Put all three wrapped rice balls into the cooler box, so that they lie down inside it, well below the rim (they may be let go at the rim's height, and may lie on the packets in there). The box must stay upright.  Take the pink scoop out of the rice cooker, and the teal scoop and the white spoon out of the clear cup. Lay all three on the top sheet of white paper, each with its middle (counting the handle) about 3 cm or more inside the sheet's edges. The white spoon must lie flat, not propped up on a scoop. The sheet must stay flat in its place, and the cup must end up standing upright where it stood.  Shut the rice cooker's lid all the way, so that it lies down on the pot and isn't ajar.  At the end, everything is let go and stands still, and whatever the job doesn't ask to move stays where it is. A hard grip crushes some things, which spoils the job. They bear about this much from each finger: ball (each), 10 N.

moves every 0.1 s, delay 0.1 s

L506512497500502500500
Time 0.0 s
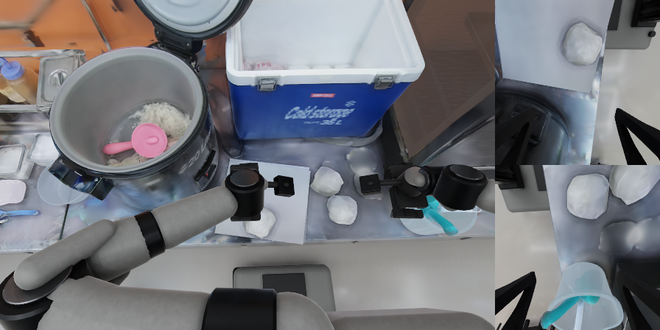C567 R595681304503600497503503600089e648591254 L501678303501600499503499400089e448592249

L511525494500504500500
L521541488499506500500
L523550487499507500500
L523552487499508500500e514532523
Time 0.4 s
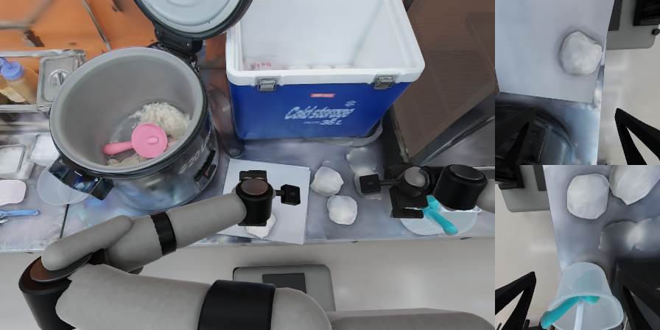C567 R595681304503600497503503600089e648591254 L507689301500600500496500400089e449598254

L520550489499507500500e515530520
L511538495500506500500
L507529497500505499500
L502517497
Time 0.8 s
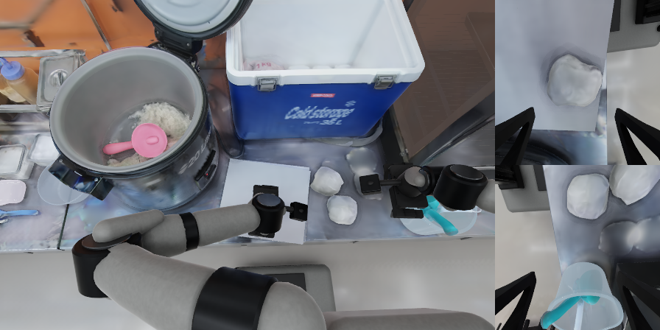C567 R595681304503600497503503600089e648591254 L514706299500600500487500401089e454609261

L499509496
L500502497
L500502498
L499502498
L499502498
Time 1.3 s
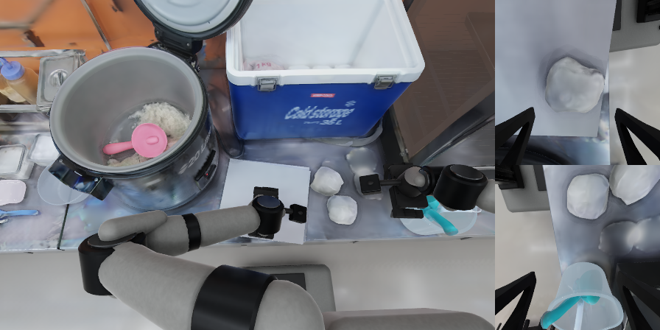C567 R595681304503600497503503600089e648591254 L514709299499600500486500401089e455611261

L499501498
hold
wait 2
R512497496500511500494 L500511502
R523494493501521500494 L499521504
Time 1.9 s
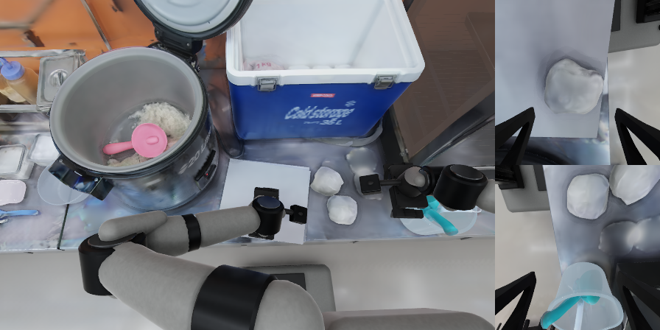C567 R596681304502600497505503600088e648591253 L514709298500600500486500401089e455612261

R533493492501527499489 L499525504
R533496487500528499492 L503522504
R533497487500528499489e501482485 L503518505501500499495
R533497487500528499493e499479485 L502517502500500499495
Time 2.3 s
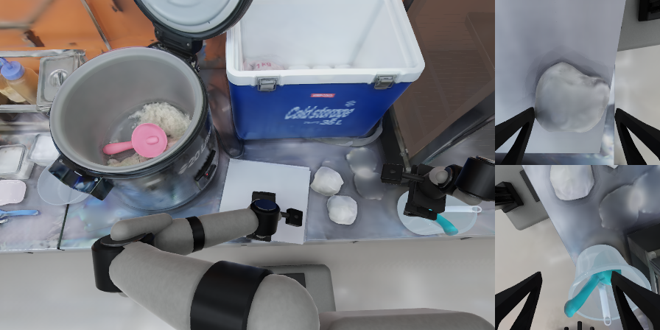C567 R606678301500600498540502592074e650588248 L513719298499600499486499401089e456617262

R537494492501529498489 L502510501500500500495
R536491499504528498492 L501503501500500500495
R535496493502528499488 L501499502500500500495
R535497491501528499493 L500499502501499500495
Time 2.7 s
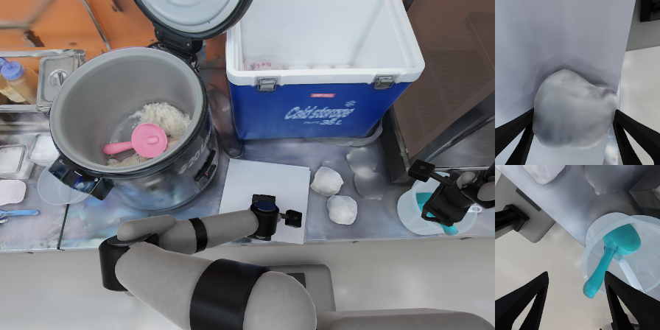C567 R619677296500600497573502568059e650581242 L513723298500600499486499401081e457620262

R535498492501528499484 L500499502501500500495
R534499491501528499488 L500499502500500500495
R530504492501528499494 L500499501500500500495
R525509493501528499500 L500499502500500500495
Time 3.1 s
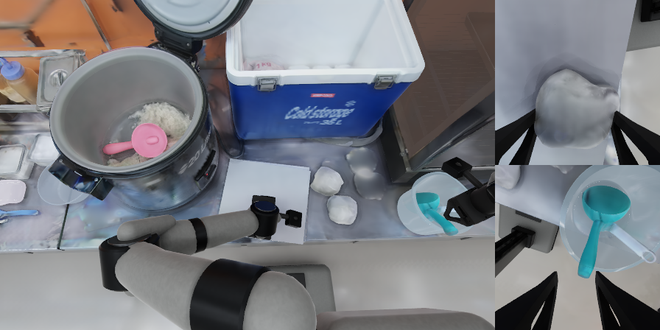C567 R632677293499600498594502535041e650578237 L513723299500600499485499401075e457620262

R515517496501526499500 L500489502
R508523497500524499500 L500479502
R502518495499513500500 L501461501
R500502507502504498500e491494509 L498448501501499501508
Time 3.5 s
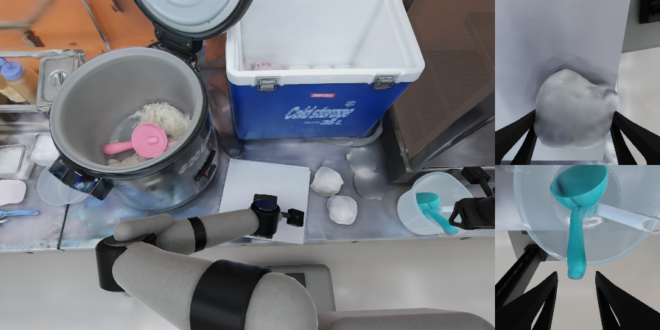C567 R638686287499600495600502501041e649578237 L514718299501600499485500401074e456617262

R500487526507500498500 L497447501
R499493513503499499500 L496452500
L496473499
R500502498 L497491499
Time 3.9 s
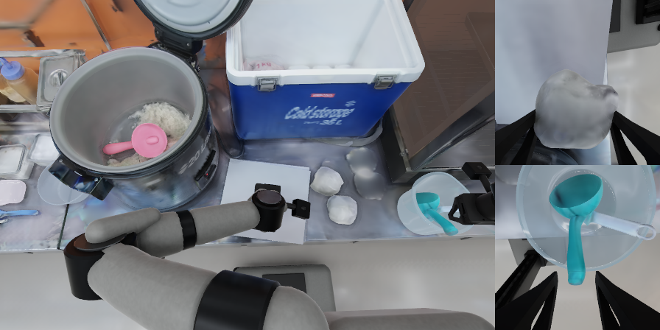C567 R637683293500600501600500500041e647576239 L514699300501600502485502401074e453605260

R500501498 L498500497
L498501496
L498501496
L498501496
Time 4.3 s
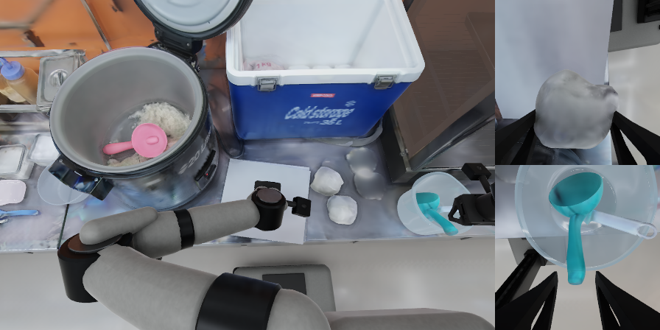C567 R637683293500600501600500500041e647576239 L514697301500600502485502401074e453603260

L498501497
hold
hold
hold
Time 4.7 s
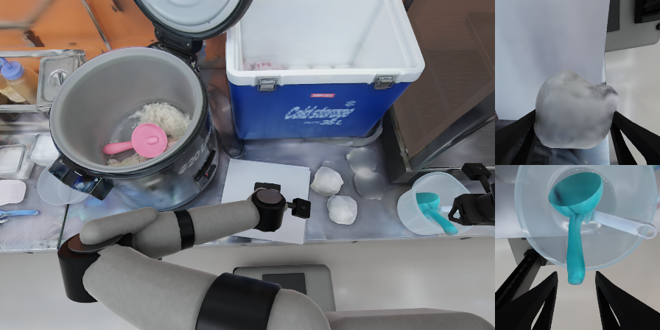C567 R637683293500600500600500500041e647577239 L514697300500600501485501401074e453603260

hold
R499513501 L506481509501500500500
R498525502500498500500 L511463519503500500500
R498532500 L516445531507501499500
R498531499 L521437537509501499500
R498527500 L520437536508501500500
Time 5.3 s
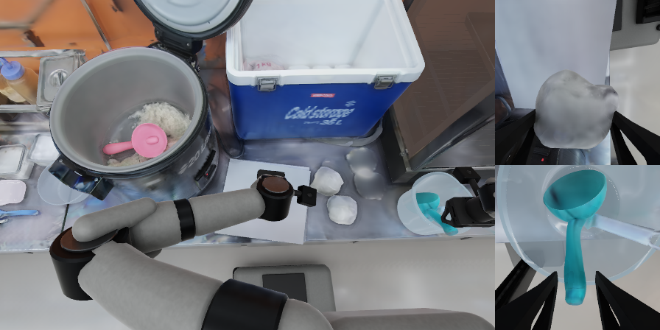C567 R638692293502600500600498500041e647580244 L516684306499600503487503401074e454597261

R497525499 L521439536508502499500e513469511
R497515499500499501476e496503511 L520441539508501499500e515470511
R498506500500499501476e495497507 L519443544508501500500
R497498503501499502487 L518446549509501500500
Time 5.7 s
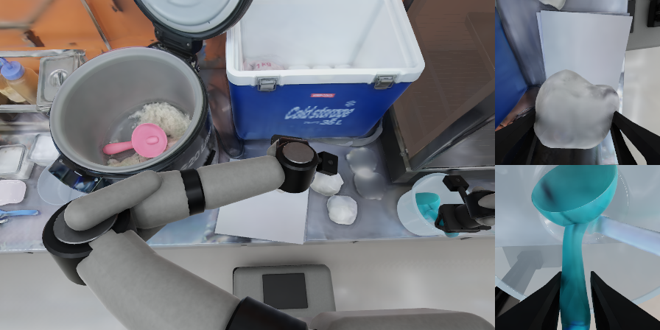C567 R638701291502600498600498501028e647584248 L523661319499599511487511401074e459587266

R497497508502500502492 L520449548508501500500
R498487507501500501492 L520454551507502500500
R499476508501500501492 L521455554507502500500
R501463509 L520458558508502500500
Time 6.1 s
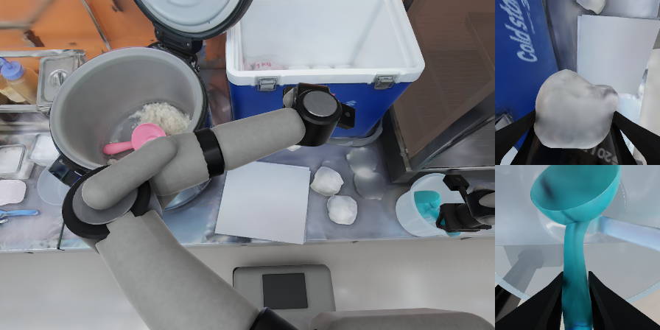C567 R637699292501600498600499501025e646582248 L528644339498598519487518403074e467581272

R502457509 L521460558508502500500
R502445506e493472477 L520465559508502500500
R501436504e491470471 L520467561508502500500
R501435505 L521479560508502500500
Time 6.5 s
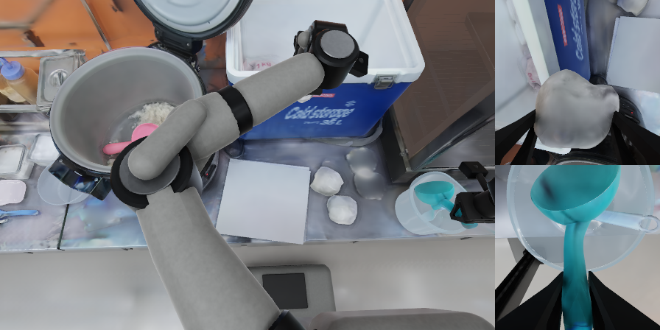C567 R638681293501600498600499501025e645574241 L533630363498596528487527405074e479580281

R500441506 L521489559508502500500
R501466503 L521507552506502499500
R501488501 L519519547506502499500
L517531541505502500500
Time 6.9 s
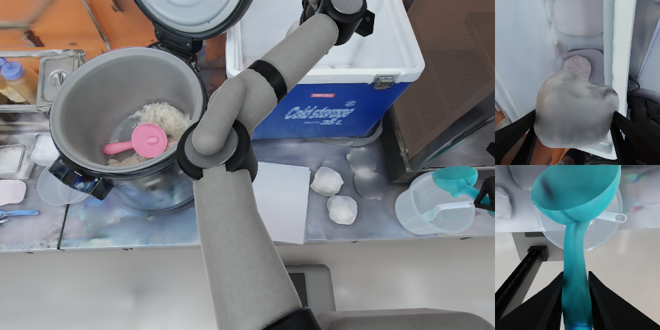C567 R638662296500600501600500501025e643568233 L538627386497593537487536408074e496584289

Re494494501 L516534538505502500500
Re493493501 L516529530504502499500
R500496505 L516525522503502499500
R498494510503500500490 L514514510502502500500
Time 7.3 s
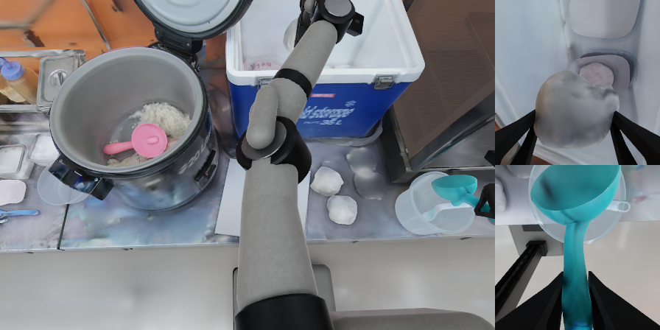C567 R638664293501600498600499501025e642567233 L539640401497591542488541410074e512590293

R500501498 L512506501
R501503496 L509499500
L504497502
L502496502
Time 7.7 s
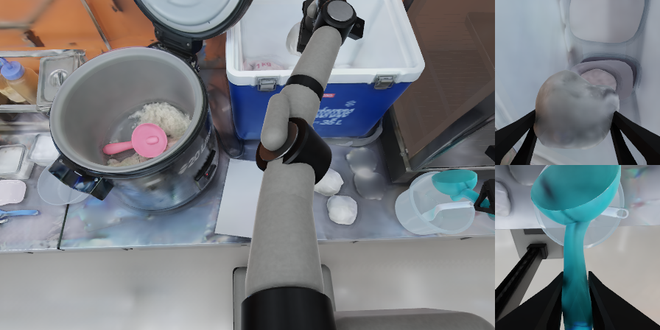C567 R638663294501600499600499501025e642566233 L542643402497591542487541410074e518592294

L502497502
L502497502
L501497501
L501498501
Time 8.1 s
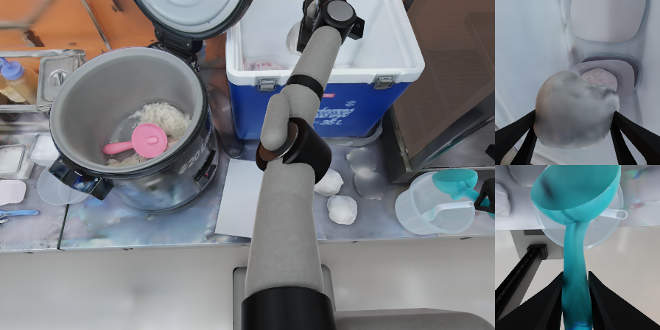C567 R638663294501600499600499501025e642566233 L542643402497591542486542410074e518592294

L501498501
hold
hold
hold
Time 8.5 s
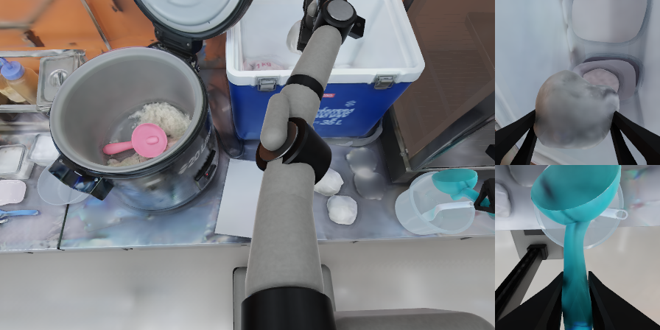C567 R638663294501600499600499501025e642566233 L542642403497590543486542410074e518592294

hold
R482503496504494502490 L500500499500500500514
R463507493509488504490 L500500499500500500510
R443511488512481506490 L490488493499499499505
R440512489515479505490 L480478486498497499500
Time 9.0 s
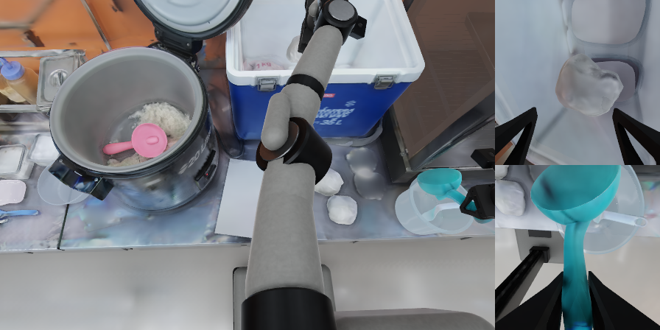C567 R627665293496600507599503513025e642566230 L544642402499591542485542410084e516590293

R435513493516478506490 L459465479498493500500
R435514498515478506490 L445459475498491500500
R436517505516477506490 L437470469496491500500
R433520506515476506490 L433482466495491500500
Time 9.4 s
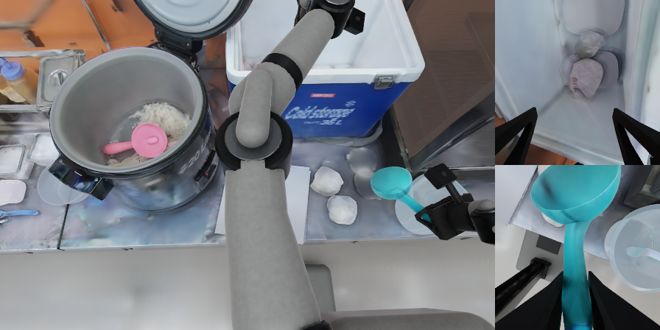C567 R602670292482594528590504543025e642568228 L534630391499592539489539408084e502579288

R434524508514477506490 L432497464494492499489
R435525513514477506490e501532563 L431504466494491499489
R437527517514477505490e498542563 L428509470494491499494
R440528521514478506490 L430510473495491499500
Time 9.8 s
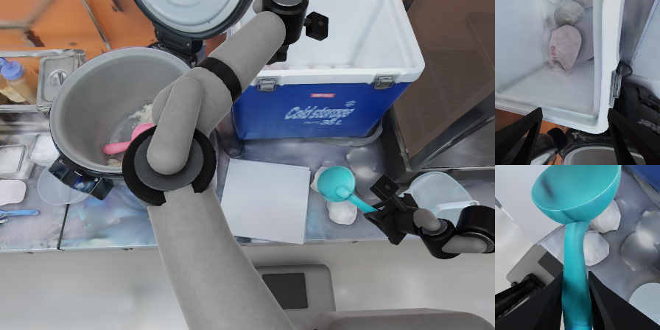C567 R575679296462585537571500571025e641575249 L511628377497595532497532405073e481572278

R440529520514478506490 L431511476495492499490
R438526522515478506490 L432514478494493499490
R436524522515478507490 L433516477494493498494
R435524522515478507490e477555532 L433519475493493498500
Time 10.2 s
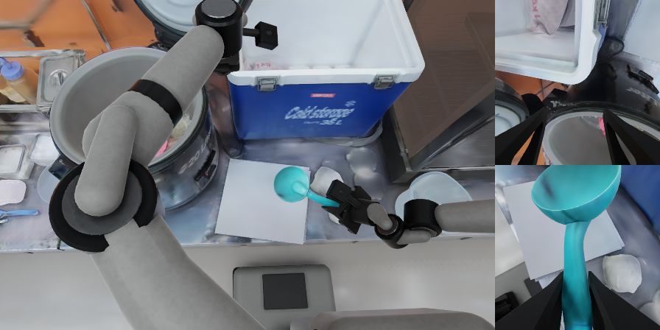C567 R552690305444573539546489588025e633593270 L486629369495596529506529405062e469570268

R436526522515478507490e476558524 L432524474492493498490
R438530517513479506490 L433524476492492498490
R456539509509484504490 L431526477493492498494
R465539506506489505490 L432527478493492498500
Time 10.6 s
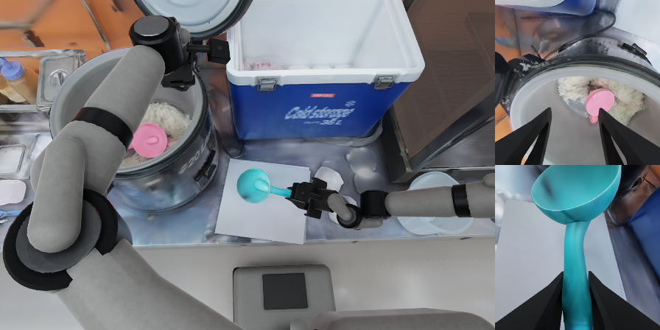C567 R530701315428560534521472594025e623613280 L462636361496598521513522403052e461572261

R480539503503495503490e487547495 L434530480493492499488
R491538498e493543489 L437532482494492499488
R497528494 L453545486493493498493
R503523496 L466556489493493498500
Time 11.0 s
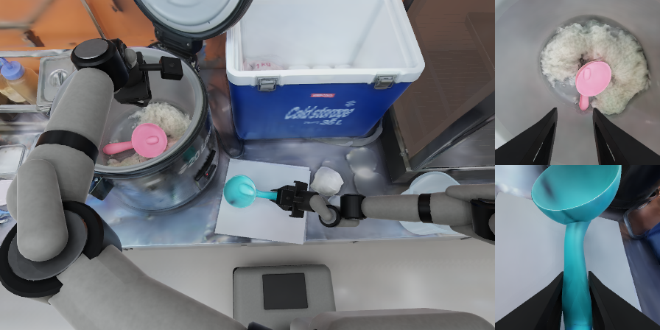C567 R522715316423556531515469594025e616628280 L438645355496599515522516404039e458577260

R498507498 L484553493493495498500
R495499500 L499543498495497498500
R496497502e504506495 L503522501
R498498502e504506495 L501508500
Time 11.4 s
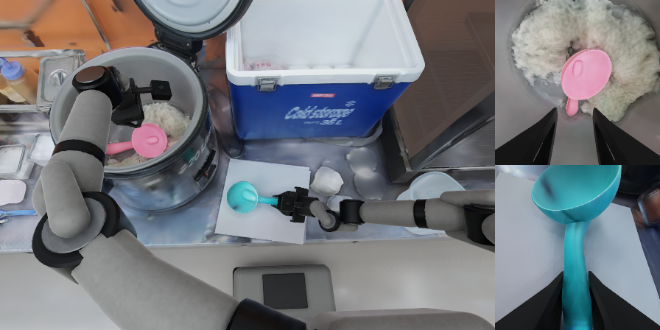C567 R523720315423557531515470594025e615632279 L432663353497600507528507404039e457585265

L496502498
R503504496 L494502497
R502501500 L494502497
R501500502 L494501497
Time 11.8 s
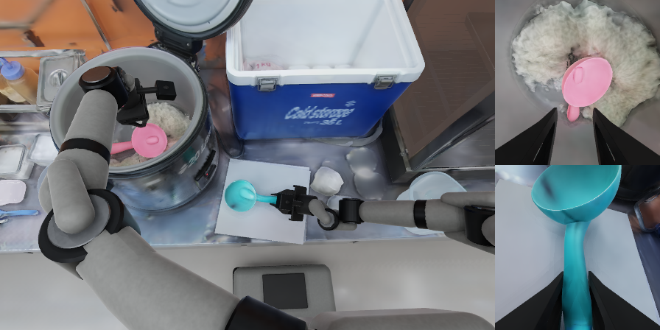C567 R522719316423556530515469594025e616633278 L433664353498600507527507404039e458586266

L496501498
R499498501 L498501498
R499498502 L499501499
L500501499
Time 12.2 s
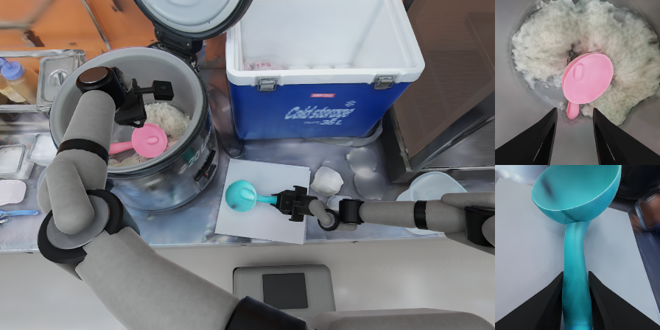C567 R522719315423556531515469594025e616633278 L432664353497600507528508404039e458586266

hold
hold
hold
hold
R500500500500500500517 L498515508501501496500
